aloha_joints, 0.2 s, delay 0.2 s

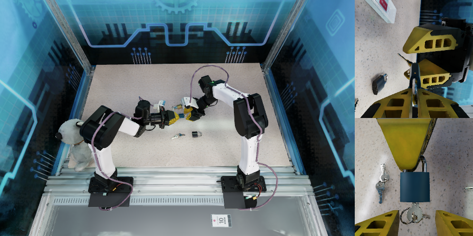R joints 21 117 85 -52 -44 -78, 329 -54 85, -18 68 -71, 97 23 -4, 32. L joints -28 108 38 51 48 -77, 307 -2 102, 20 -95 -22, 7 -21 97, 4. Camera -190 -7 946, 51 0 -86, -1 -100 -1
[-0.484, 1.883, 0.661, 0.895, 0.845, -1.352, 0.04, 0.368, 2.037, 1.476, -0.902, -0.764, -1.370, 0.34]

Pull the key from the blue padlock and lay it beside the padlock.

[-0.484, 1.883, 0.661, 0.895, 0.846, -1.352, 0.00, 0.371, 2.008, 1.466, -0.907, -0.765, -1.375, 0.35]
